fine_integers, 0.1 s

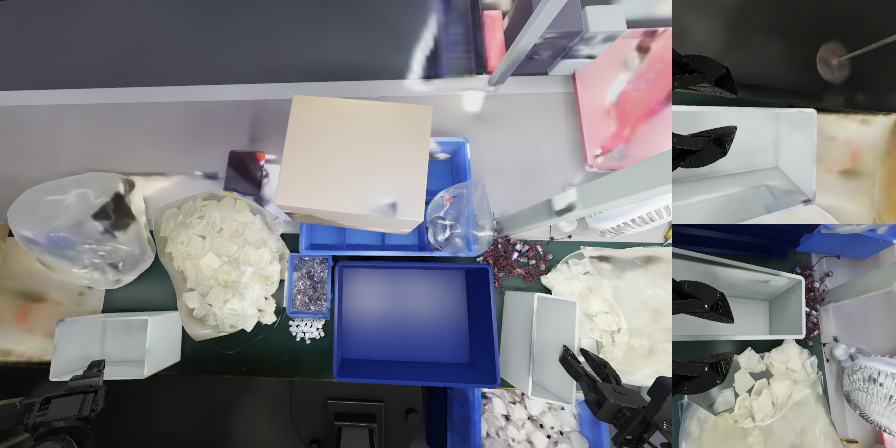R 277 -526 149, 53 -9 -84, -17 -99 0, 37. L 175 674 143, -2 53 -85, 100 4 1, 37. Camera 445 -1 920, 18 7 -98, 1 -100 -7
27711,-52554,14905,29610,-2544,8603,3692,17522,67395,14338,-18633,-19481,-5343,3656

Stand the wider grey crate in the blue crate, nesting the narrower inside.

27963,-52531,13997,29618,-2547,8580,0,17251,67770,13522,-18539,-19482,-5248,0
